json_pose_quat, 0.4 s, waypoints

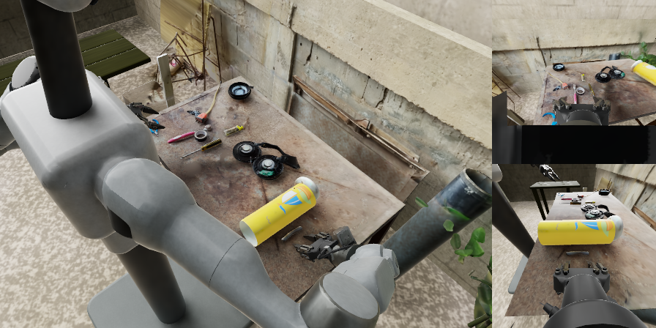R 378 -316 11, 7 70 -71, 100 -9 1, 47. L 295 328 134, 78 -23 -58, -28 -96 0, 89. Camera -75 -571 926, 44 50 -75, 75 -66 0
{"right": {"position": [0.378, -0.316, 0.011], "rotation": [0.253, -0.680, -0.626, -0.284], "gripper": 0.047}, "left": {"position": [0.295, 0.328, 0.134], "rotation": [0.066, 0.880, -0.125, 0.453], "gripper": 0.089}}

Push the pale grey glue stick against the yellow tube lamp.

{"right": {"position": [0.376, -0.316, 0.004], "rotation": [0.255, -0.680, -0.627, -0.282], "gripper": 0.048}}
